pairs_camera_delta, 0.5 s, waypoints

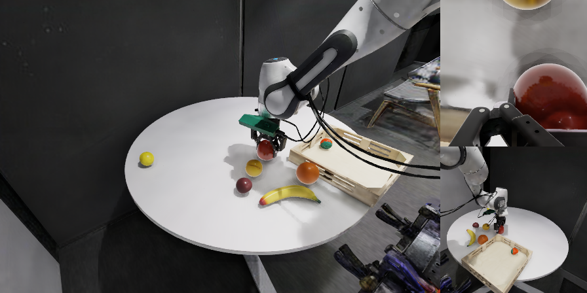R 179 22 851, 4 82 57, -72 -37 58, 70. Camera 533, -4 -82 -57

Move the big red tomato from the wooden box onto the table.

position x=-1 y=+1 z=+1 rotation rx=-0.4 ry=-0.1 rz=+0.2 grip=+18
